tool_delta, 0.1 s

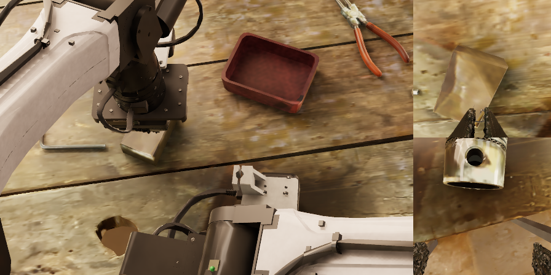R 11 701 189, 13 92 37, 99 -9 -13, 85. L -123 705 365, 0 100 8, 100 1 -3, 10. Camera 761, -7 90 44, 100 8 0

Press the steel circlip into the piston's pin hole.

R511495490505527509501 L471542466500501504493
